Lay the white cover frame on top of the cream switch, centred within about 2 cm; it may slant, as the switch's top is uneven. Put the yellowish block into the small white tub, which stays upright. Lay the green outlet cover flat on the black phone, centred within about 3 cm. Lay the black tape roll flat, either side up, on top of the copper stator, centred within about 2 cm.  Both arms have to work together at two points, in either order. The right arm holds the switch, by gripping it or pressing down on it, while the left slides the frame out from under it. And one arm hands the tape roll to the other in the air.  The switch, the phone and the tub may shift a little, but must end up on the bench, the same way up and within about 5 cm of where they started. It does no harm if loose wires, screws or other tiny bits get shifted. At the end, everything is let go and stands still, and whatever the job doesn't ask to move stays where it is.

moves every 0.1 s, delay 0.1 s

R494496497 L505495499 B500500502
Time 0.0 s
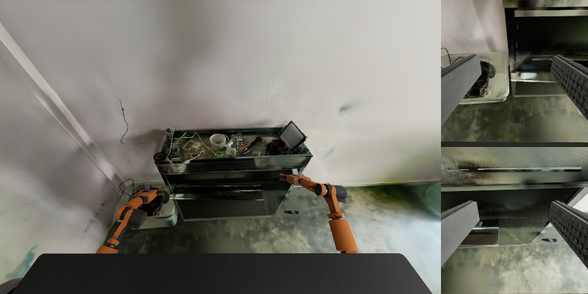C543 R599695391502568573600498499072e601650254 L399706377500567575600499501073e395653237 E500543

R485492495498500500500 L512492498498500500500
R470483490496500501500 L522481496496501500500
R458475485495500501500 L531473493494501499500
R450470482494500500500 L538465492493500499500
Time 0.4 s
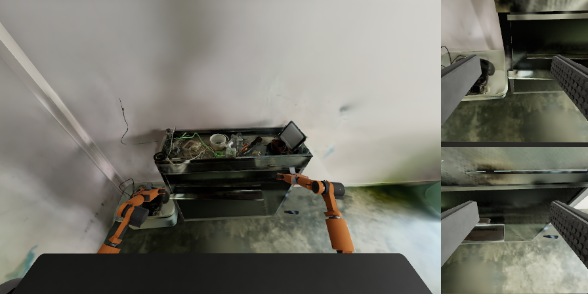C543 R591689388501571570600499499072e596650255 L404700374500570572600500501073e398653239 E500543

R445468480493500500500 L542459491492500500500
R444467480493500501500 L544458491492501500500
R444466481493500501500 L544458491493501499500e521495535
R444465481493500501500 L544457491493501499500e517492540
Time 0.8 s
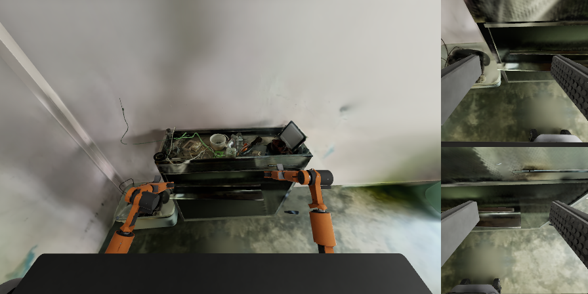C543 R568676379501579561600499500072e581648262 L421683370500578563600500501073e411652250 E500543

R443465481494500501500 L543457490492502500500
R444466480494500501500 L544456491492501500500
R444465480493500501500 L545456491493501500500e524479549
R444464480493500501500e470475531 L544456490493501500500e519475550
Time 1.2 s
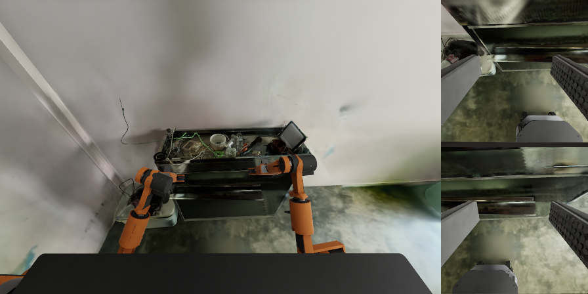C543 R545661370501585553600499499072e564641272 L439664365500585553600500500073e423647267 E500543

R443464480493500500500e475472533 L541456491493501501500
R449467483494500500500 L539460492493501500500
R453468484495500501500 L535464493494501500500e521470536
R466478488497499500500e487479519 L525475495496501500500e504479529
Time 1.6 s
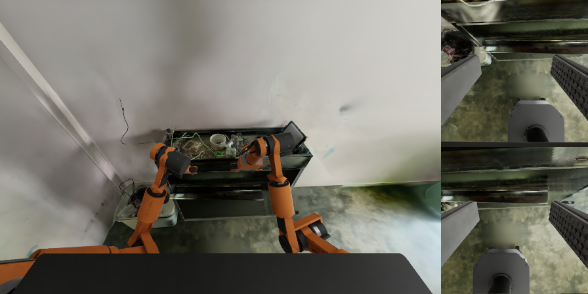C543 R523647362500590543600500499072e552630284 L456648360500590543600500500073e434636284 E500543

R478486494499499500500e501487519 L515484498
R491493498 L508493499
R496498500 L503497500e498497505
R498500500 L502498500e496498504
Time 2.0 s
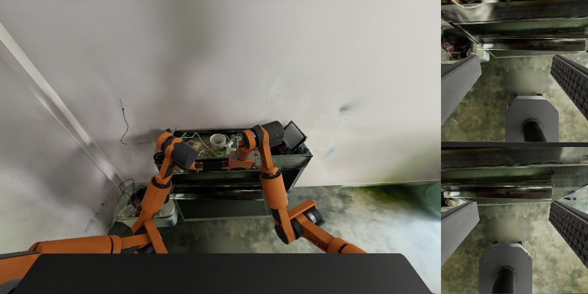C543 R516642360500591541600500500072e549625290 L461643359500591541600500500073e436631290 E500543

hold
R498500500
R498500500
hold
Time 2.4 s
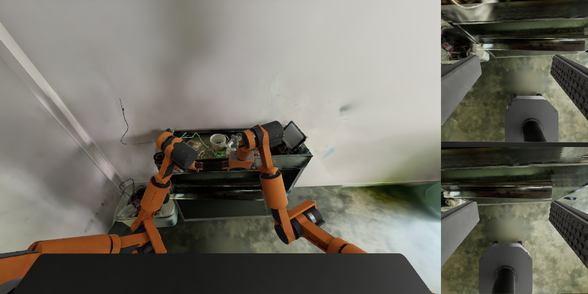C543 R516642360500591541600500500072e549625290 L461642359500591541600500500073e435630291 E500543

hold
B505501500
B510501501
B515502501
B518503501
B519504501
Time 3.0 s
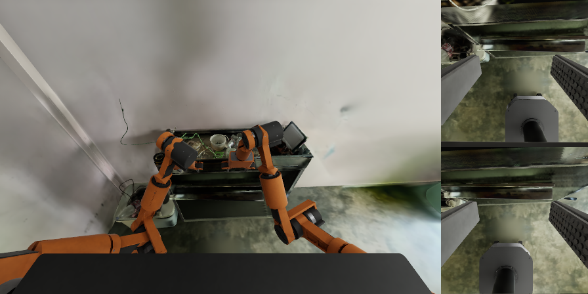C543 R517641362500591541600500499072e551624292 L463641362500591541600500499073e437630294 E500543

B519504501
B519504501
B519504501
B519504502
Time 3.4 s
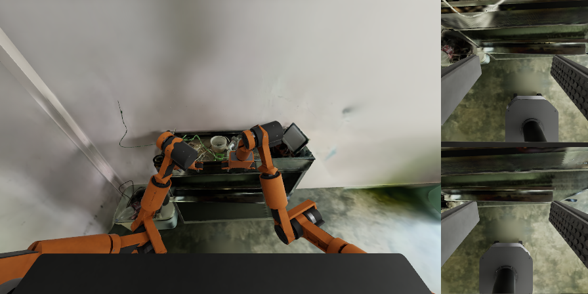C543 R517645357500591541600500501072e551628288 L462645356500591541600500501073e438633288 E500543

B519504502
B520504501
B520504501
B520504501
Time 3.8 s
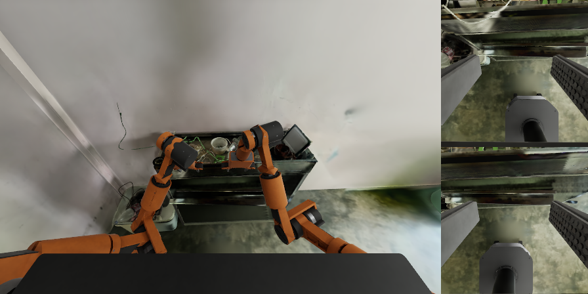C544 R517642359500591541600500500072e551625289 L463642359500591541600500500073e437630291 E500543

B519504501
B519504502
B519504502
B519504502
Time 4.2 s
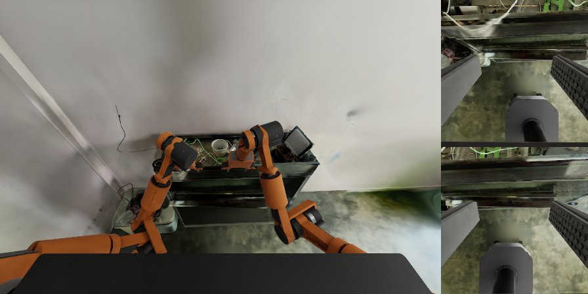C543 R517641362500591541600500499072e550624292 L463641362500591541600500499073e437629294 E500543

B519504501
B519504501
B519504501
B519504501
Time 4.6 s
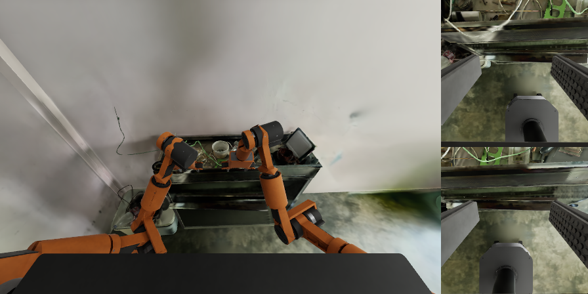C543 R518642360500591541600500499072e551625290 L464642360500591541600500499073e438630292 E500543

B519504502
B519504502
B520504502
B520504501
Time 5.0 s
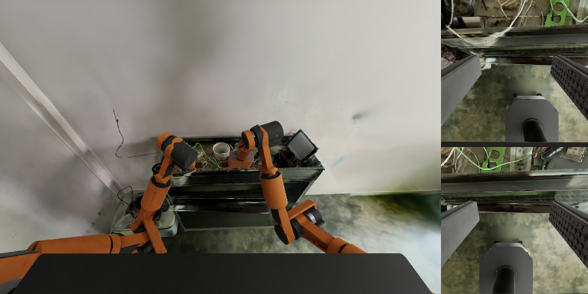C543 R517643359501591541600500498072e549626288 L462643360501591541600500498073e436631292 E500543

B520504501
B519504501
B519504501
B519504501
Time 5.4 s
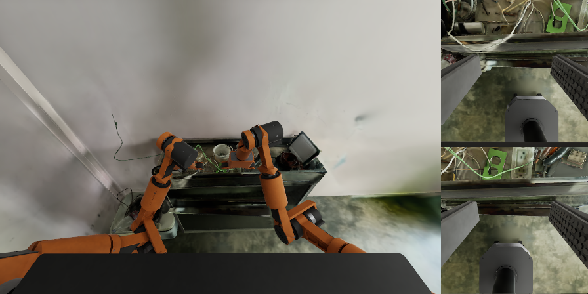C544 R514640361500591541600500500072e547623292 L459640361500591541600500500073e434628293 E500543

B519504502
B519504502
B519504502
B519504501
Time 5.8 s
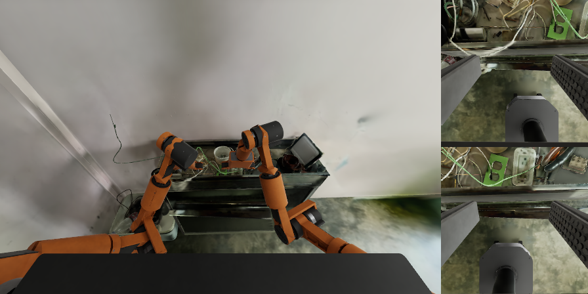C543 R518642362500591541600500500072e552625292 L464642362500591541600500500073e439630294 E500543

B519504501
B520504501
B520504501
B520504501
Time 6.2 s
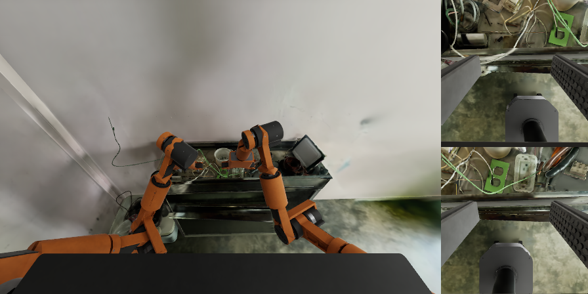C543 R519642360500591541600500500072e553625290 L465642360500591541600500500073e439630291 E500543

B519504502
B519504502
B519504501
B519504501
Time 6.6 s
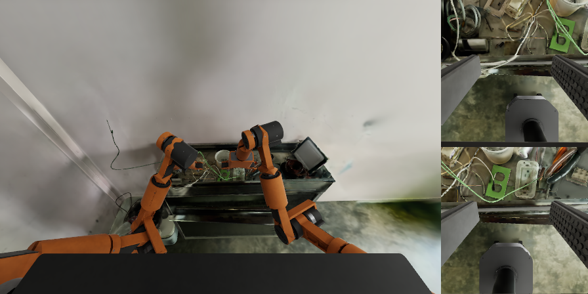C543 R519647359500591541600500500072e552630289 L464647359500591541600500500073e439635291 E500543

B519504501
B519504501
B519504502
B519504502
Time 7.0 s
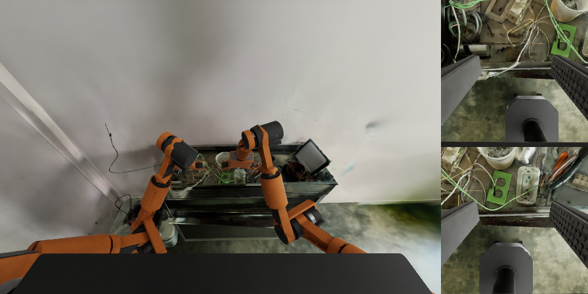C543 R518642360500591541600500500072e552625290 L463642360500591541600500500073e438630291 E500543

B519504501
B519504501
B520504501
B520504502
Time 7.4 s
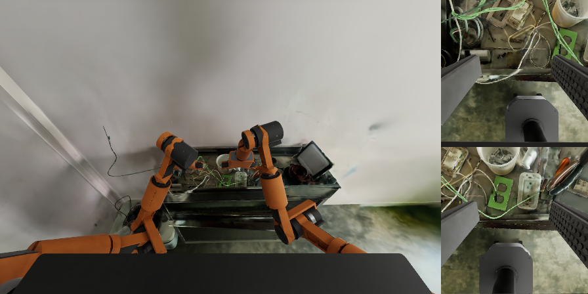C544 R517644360500591541600500500072e551628290 L463645360500591541600500500073e437633292 E500543

B520504502
B519504501
B519504501
B519503501
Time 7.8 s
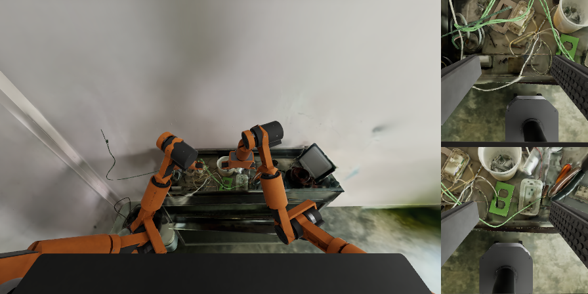C542 R520639363499591541600500502072e555622294 L465639362499591541600500502073e442627293 E500543

B519503501
B519504502
B519504502
B519504501
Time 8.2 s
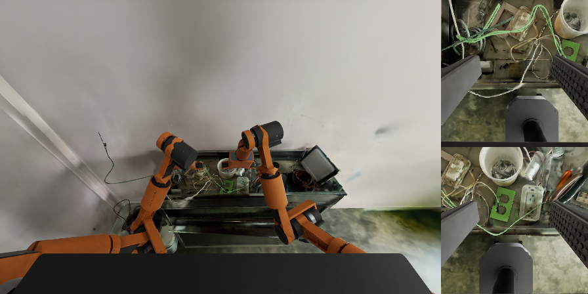C543 R516646360500591541600500501072e551630290 L462647359500591541600500501073e437635291 E500543

B519504501
B520504501
B520504501
B520504502
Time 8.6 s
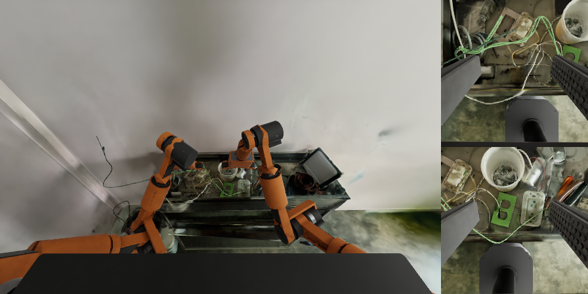C543 R518641359500591541600500500072e551624289 L463641358500591541600500500073e438629290 E500543

B519504502
B519504501
B519504501
B519504501
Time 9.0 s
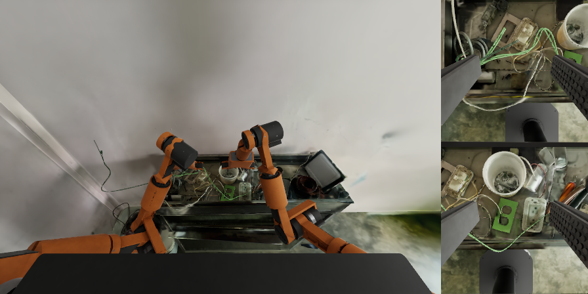C542 R519641365499591541600500502072e554624296 L464641364499591541600500502073e441629295 E500543

B519504502
B519504501
B519504501
B519504501
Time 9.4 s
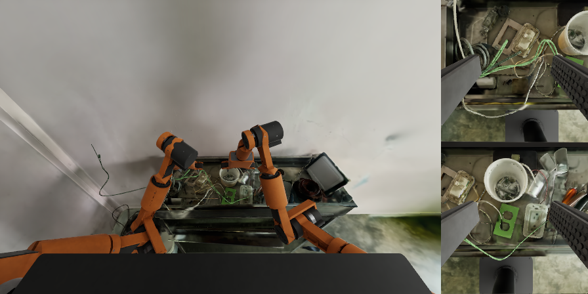C543 R514640361501591541600500499072e547623291 L460640362500591541600500499073e434628294 E500543

B519504502
B520504502
B520504502
B520504501
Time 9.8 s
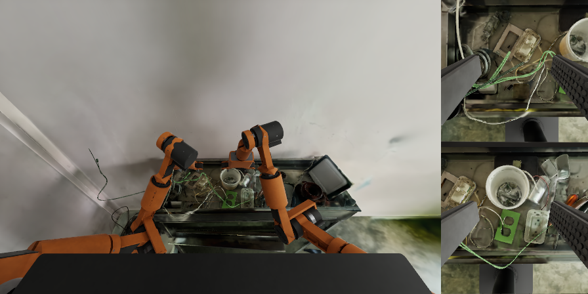C543 R519640362500591541600500501072e553623292 L465640361500591541600500501073e440628293 E500543

B519504501
B519504501
B519504501
B519504501
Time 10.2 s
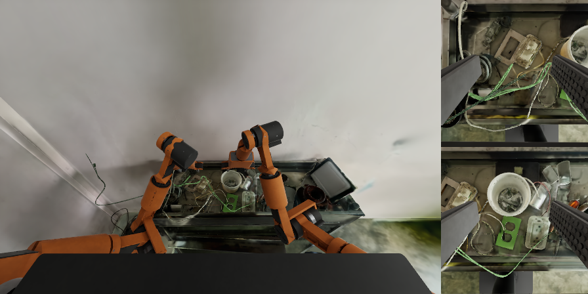C543 R517641361500591541600500500072e551624291 L463641361500591541600500500073e437629292 E500543

B519504501
B519504502
B519504502
B519504502
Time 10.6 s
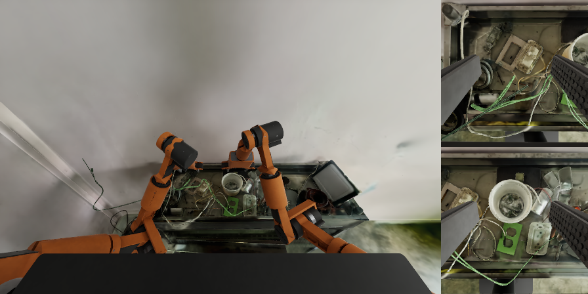C543 R519641362500591541600500500072e553624292 L464641361500591541600500500073e439629293 E500543

B520504501
B520504501
B520504501
B519504501
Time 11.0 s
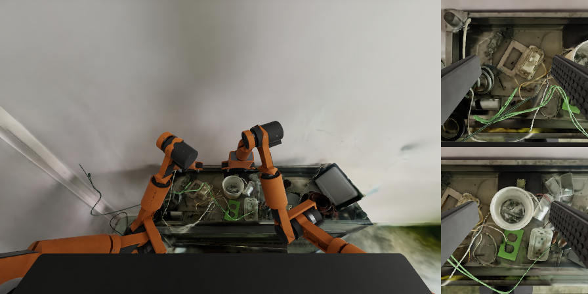C543 R519646364500591541600500500072e552629294 L464647364500591541600500499073e438635296 E500543

B519504501
B519504502
B519504502
B519504501
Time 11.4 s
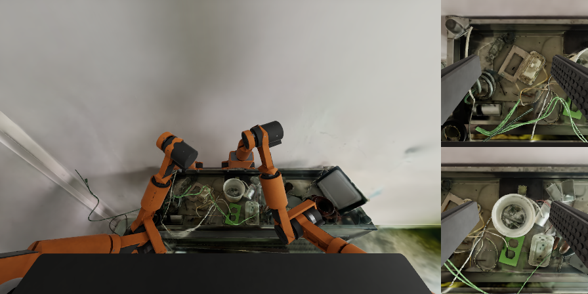C543 R519639361500591541600500500072e553623291 L464640360500591541600500500073e439628292 E500543

B519504501
B514503501
B510502501
B505501501
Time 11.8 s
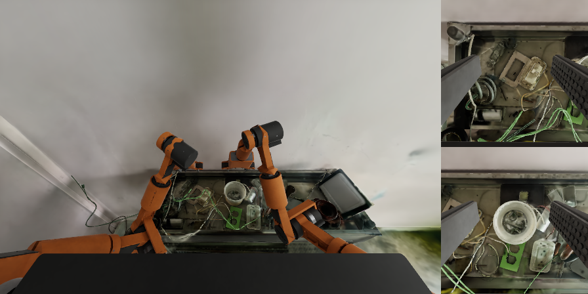C543 R520641361500591541600500501072e554624291 L466641360500591541600500500073e441629292 E500543

hold
hold
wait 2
R494505499497503502495 L500506501498496499495
R489509498494505505495 L501512502496492497495
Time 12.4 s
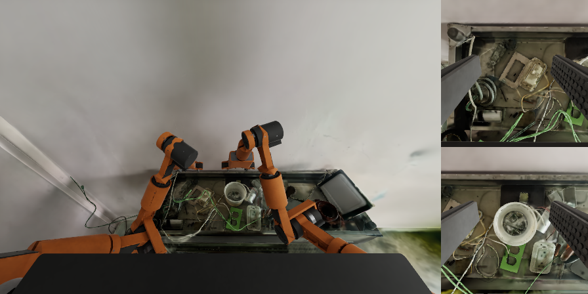C544 R518645355500592540600500498072e551627286 L464645355500591541600500501073e438632288 E500543

R476519495487510510492e496490507 L503523505491484495495e499496505
R465529494481515514492e494487510 L505534508487477493492e501493507
R459534494478516517492 L505540510486473492492
R455537492476518519492 L507543510485470491492
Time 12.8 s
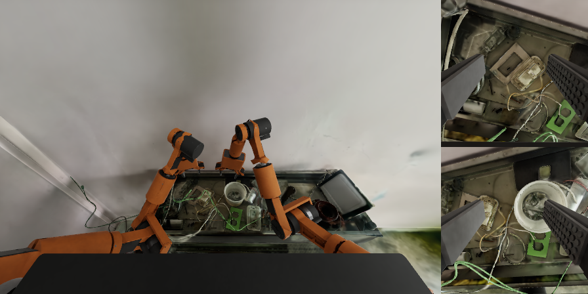C544 R506655353489597520596515478060e548623288 L465657358498597526595494530064e439630289 E500543

R456538492476519519492 L507544510484470490492e494488515
R458538493476519519492e508494512 L506544511484470490492e493486517
R468542494486510511492e512503507 L505540511485472492492
R479546497498501502495 L506536509487474492492
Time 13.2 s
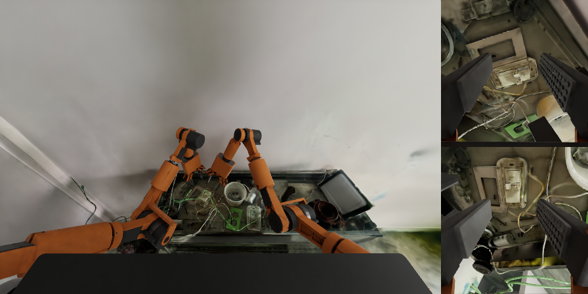C544 R487672350464593493580527446048e546619289 L468677362506600502569494572052e439625294 E500543

R485534497 L505524506491483494492e487491514
R492521498 L503514504495491497492e482495513
R497510499e506502503 L499506503498496499492
R500502499e506502504 L499501501500499500493
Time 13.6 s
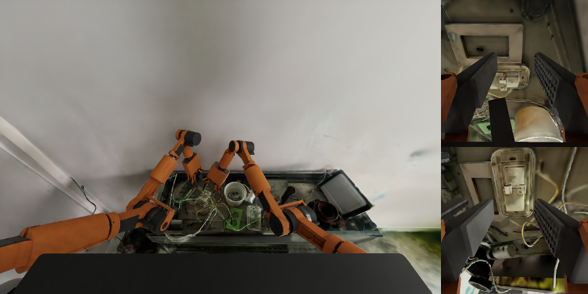C544 R482685349463593492579527445044e547621288 L469686364514599493550500586040e435622299 E500543

hold
hold
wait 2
R498505501 L501506500
R496509502 L501511500
